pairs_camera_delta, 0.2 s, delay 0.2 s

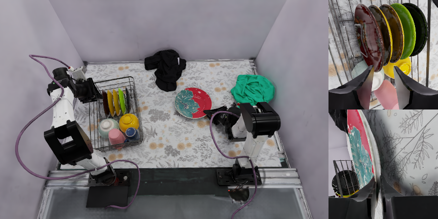R 237 12 1071, -39 -49 78, 33 71 62, 6. L -325 -60 939, 33 -11 94, 90 -27 -35, 33. Camera 960, -3 -51 -86

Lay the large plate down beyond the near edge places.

R: position x=+1 y=+0 z=+1 rotation rx=+0.2 ry=+0.2 rz=+0.5 grip=-6 | L: position x=-1 y=-4 z=-1 rotation rx=+0.9 ry=+0.2 rz=+0.2 grip=-1
